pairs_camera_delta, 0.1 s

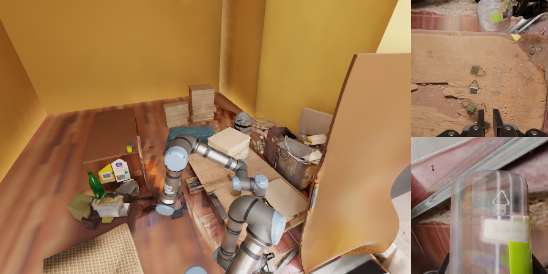R 365 743 1181, 44 45 78, -86 45 23, 77. L 304 493 1211, 0 84 54, -89 25 -38, 13. Camera 1210, 0 -84 -54

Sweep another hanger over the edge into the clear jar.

R: position x=+0 y=+0 z=+0 rotation rx=+0.0 ry=-0.1 rz=-0.1 grip=-40 | L: position x=-22 y=-64 z=+12 rotation rx=+0.0 ry=+2.6 rz=+1.8 grip=-1
